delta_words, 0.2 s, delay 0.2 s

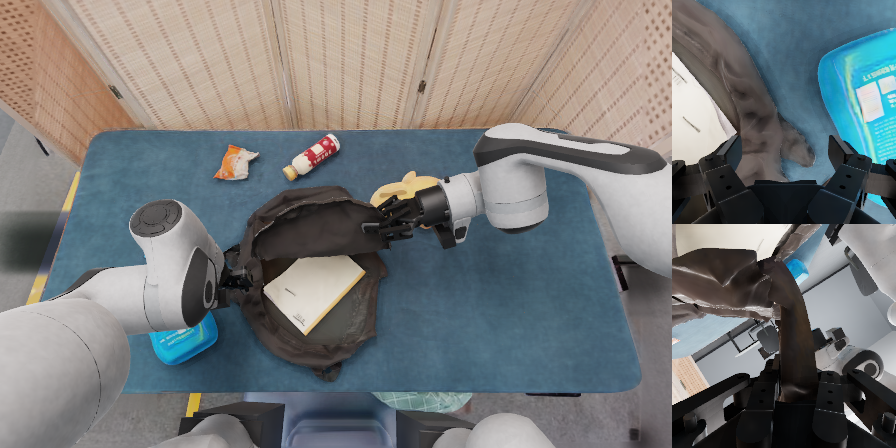R 58 667 285, -95 20 -22, 8 -55 -83, 10. L -246 772 174, 1 100 -9, -99 -1 -16, 76. Camera 878, -1 92 40, 100 1 0

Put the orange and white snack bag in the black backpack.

R right 0 tipaway 0 close 10 L left 43 up 6 away 36 tipnear 1 cw 7 open 9
